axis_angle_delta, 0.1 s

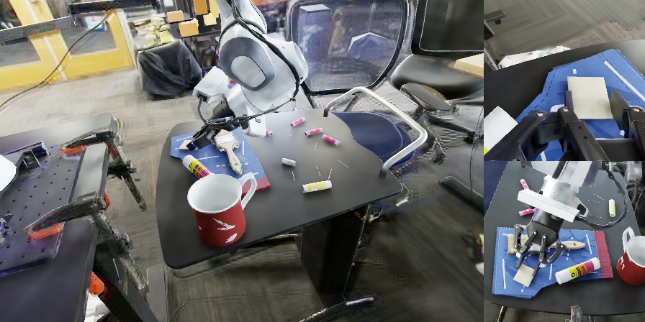R 379 180 24, -69 37 -62, 49 87 -3, 41. Camera 355 -441 414, 18 77 -61, 95 -30 -9

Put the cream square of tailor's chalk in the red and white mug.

position: -0.1 -3.5 7.4; rotation: -0.79 -0.19 -0.58 16.7; gripper: 0.1
